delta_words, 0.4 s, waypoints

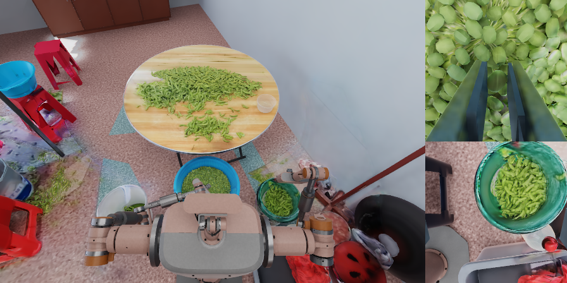R 431 1148 531, 1 95 31, 100 0 -4, 78. L -30 1403 564, 11 96 24, 64 12 -76, 11. Camera 1156, 1 82 57, 100 -2 0

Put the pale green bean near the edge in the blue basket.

R away 1 L down 1 tipaway 0 open 15
